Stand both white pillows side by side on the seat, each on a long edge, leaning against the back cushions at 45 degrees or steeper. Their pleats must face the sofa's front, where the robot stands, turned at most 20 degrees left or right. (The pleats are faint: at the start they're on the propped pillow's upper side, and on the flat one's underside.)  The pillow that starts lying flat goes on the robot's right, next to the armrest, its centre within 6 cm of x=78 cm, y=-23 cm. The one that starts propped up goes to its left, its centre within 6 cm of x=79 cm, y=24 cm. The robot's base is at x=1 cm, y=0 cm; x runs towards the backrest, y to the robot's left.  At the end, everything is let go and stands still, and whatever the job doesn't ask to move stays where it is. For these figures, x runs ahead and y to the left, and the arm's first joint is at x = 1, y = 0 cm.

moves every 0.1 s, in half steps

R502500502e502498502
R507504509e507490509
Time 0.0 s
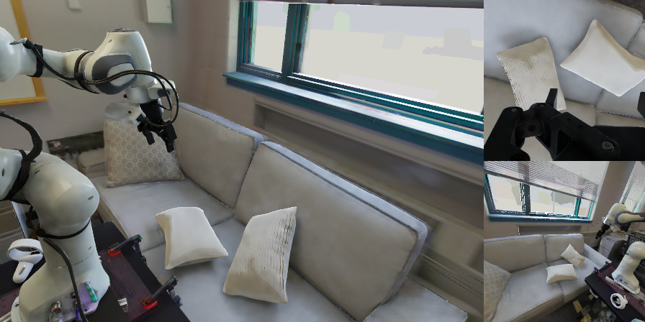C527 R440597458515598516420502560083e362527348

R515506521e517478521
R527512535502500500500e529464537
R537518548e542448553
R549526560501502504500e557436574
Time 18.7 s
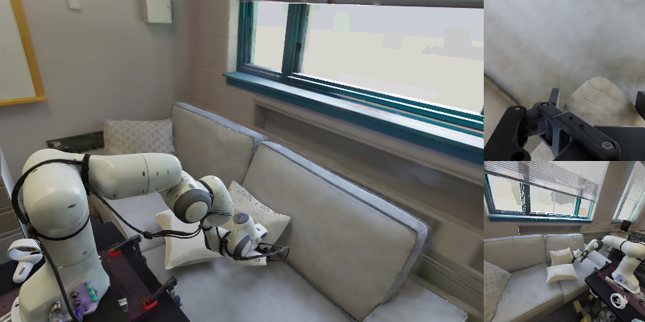C527 R529760500526594524404522519079e458619433

R459470569508514499500
R467470560508514499500
R471466568512516498500
R479462568515518496500
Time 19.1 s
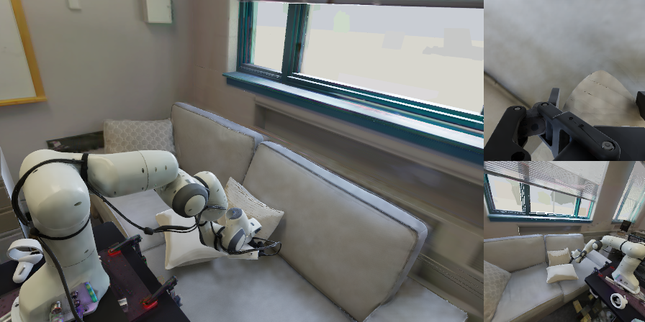C527 R523758510527592528405520525079e455619437

R488466553513516496500
R490468551513514496500
R493470547512514498500
R497470546513514496500
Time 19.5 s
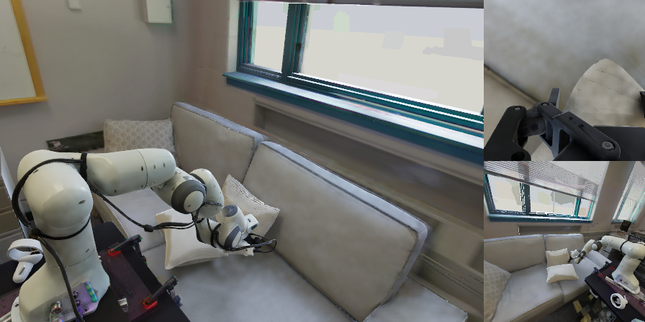C527 R521756516528591532407519530079e452619440

R499472544511514496500
R502474539509512495500
R502474537509510495500
R506474539511510496500
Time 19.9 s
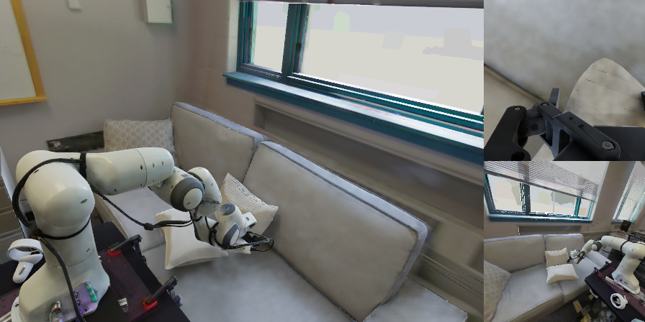C527 R519755520529590533408517535079e450619442

R506472539511510496500
R508472542511510494500
R507472546513510494500
R507472546513510494500
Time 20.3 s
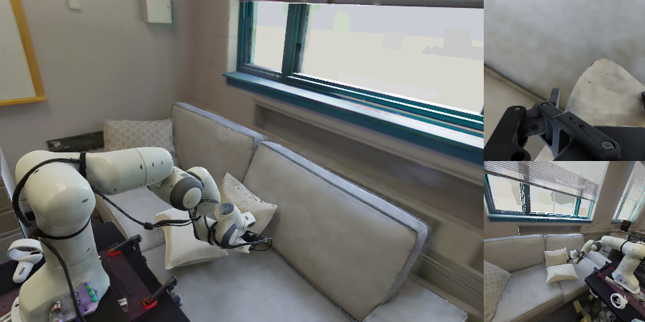C527 R518754521530589534408517537079e450619443

R510472542511510494500
R512472538511508494500
R513472534509508493500
R515472533509506493500
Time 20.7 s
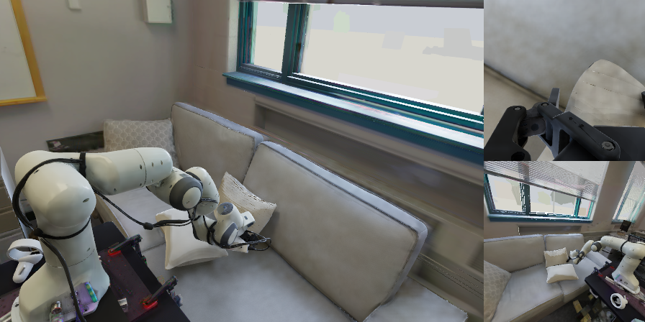C527 R518754522530589535409516538079e449620443

R515472533509506493500
R515472531509506495500
R515472531509506495500
R515472531509506495500
R521476521507510497500
R529480511504512501500
R544480501501518504500
R558480491499520506500
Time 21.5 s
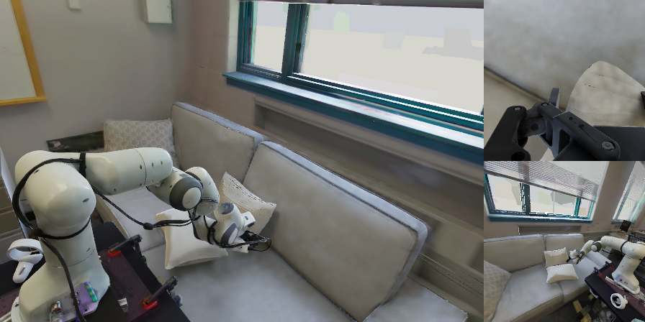C527 R519755521530590533410515540079e449620443

R570474495501522504500
R571468501504520503500
R562468507506518501500
R547474511506516501500
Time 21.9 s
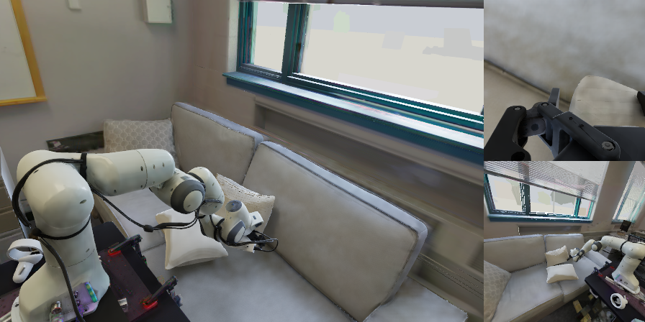C527 R527752519531590530412514546079e451620441

R534482513506512501500
R526486512504512501500
R523488512504510501500
R523488510504510501500
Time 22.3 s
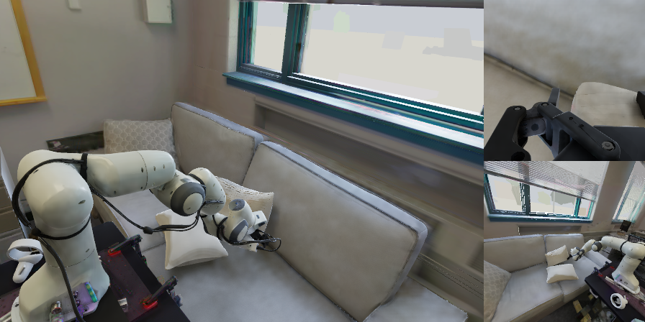C527 R531750519532590530414514549079e452621439

R523488508504510501500
R519490509504510503500
R513492510504508503500
R506492511504508503500
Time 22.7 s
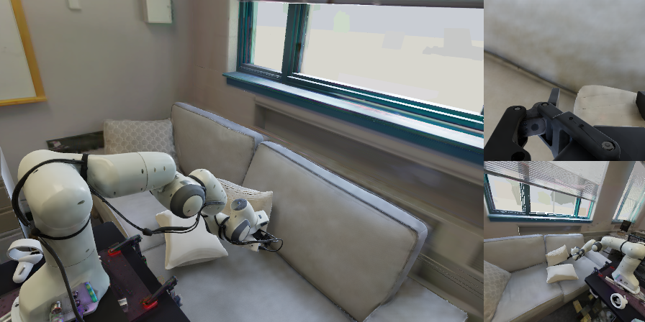C527 R533750519532590530415514550079e452622439

R502494510504506501500
R500494510
R500494510
R500494510
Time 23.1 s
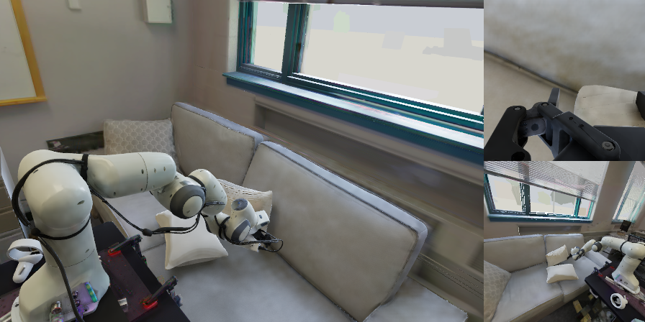C527 R534750519532590530415513551079e452622439

R498496510
R497498508
R495500505
R497502504
